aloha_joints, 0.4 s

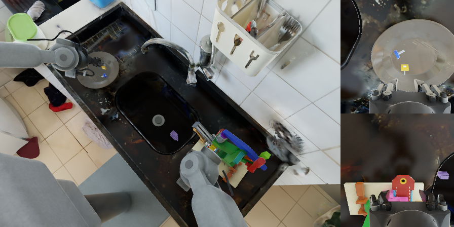R joints 48 44 -102 113 -28 19 -52, 451 -167 250, 25 2 -97, -12 99 -1, 69. L joints -2 -4 59 -111 53 -11 55, 427 491 236, 39 27 -88, -56 83 1, 39. Camera 293 -157 1080, 23 25 -94, 73 -68 0
[-0.038, -0.064, 1.037, -1.937, 0.928, -0.186, 0.961, 0.43, 0.838, 0.770, -1.783, 1.980, -0.491, 0.334, -0.912, 0.77]

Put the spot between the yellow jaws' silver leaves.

[0.020, -0.093, 1.087, -1.932, 1.017, -0.072, 0.918, 0.43, 0.838, 0.770, -1.783, 1.980, -0.491, 0.334, -0.912, 0.78]
